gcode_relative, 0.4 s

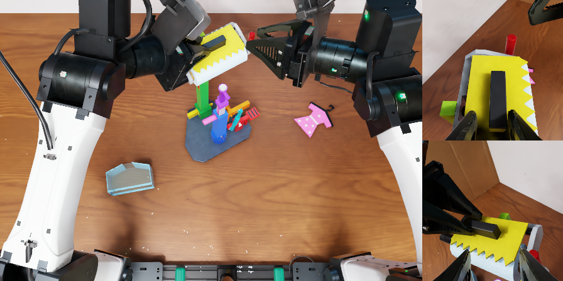R 369 -39 427, 42 87 -24, 82 -48 -32, 35. L 373 55 402, 48 -72 -51, -84 -54 -4, 23. Camera 29 36 909, 33 0 -94, 0 -100 0

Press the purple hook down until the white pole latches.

T1 G91 G1 X-27.7 Y0.4 Z-36.7 A-0.4 B-5.9 C-7.6 S34.0
T2 G91 G1 X-9.2 Y15.4 Z9.9 A-0.1 B0.3 C0.1 S22.6
